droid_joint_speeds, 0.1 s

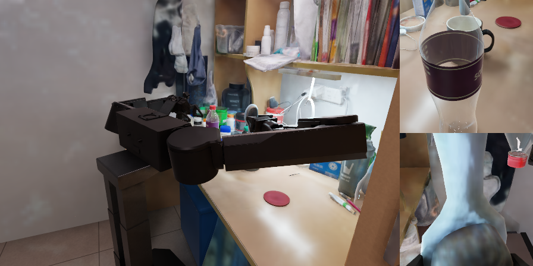R joints -100 43 113 -100 92 -16 26, 586 -34 242, 30 94 13, -95 31 -1, 53. L joints 64 -66 -61 72 88 -77 -25, 540 298 181, 15 -95 -27, -99 -16 0, 99. Torso joints 160. Base. Camera -250 -631 540, 62 70 -34, 75 -66 0

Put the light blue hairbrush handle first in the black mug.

[0.31, -0.01, 0.02, 0.08, 0.27, 0.11, 0.25, 0.88, 0.00, 0.00, 0.00, 0.00, 0.00, 0.00, 0.00, 0.01, 0.000, 0.000, 0.000, 0.00]
